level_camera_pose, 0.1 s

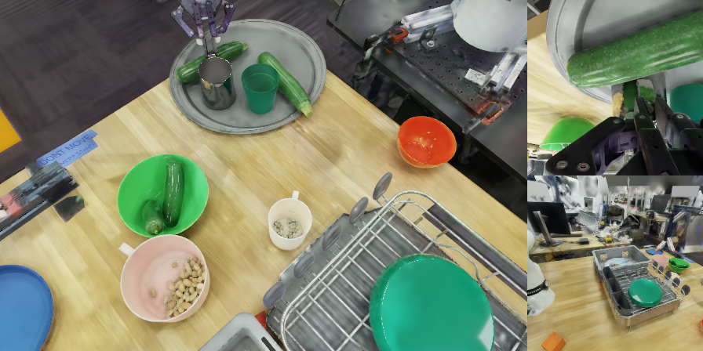R -110 552 566, 14 72 -69, 98 1 21, 14. Camera 626, 0 90 44, 100 0 0
R472638392514572431598501521014

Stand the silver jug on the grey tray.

R473638392515572432598499521000
